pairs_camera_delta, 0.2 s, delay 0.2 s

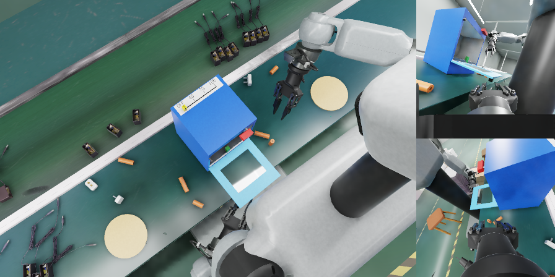R 244 -83 1160, -22 77 60, -63 -58 52, 36. L 140 215 1205, 50 -84 23, 82 36 -44, 31. Camera 1242, 1 -28 -96

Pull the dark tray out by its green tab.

R: position x=+0 y=+0 z=+0 rotation rx=+0.0 ry=+0.1 rz=+0.1 grip=+1 | L: position x=-37 y=+47 z=-19 rotation rx=-0.2 ry=-0.2 rz=-0.6 grip=-1
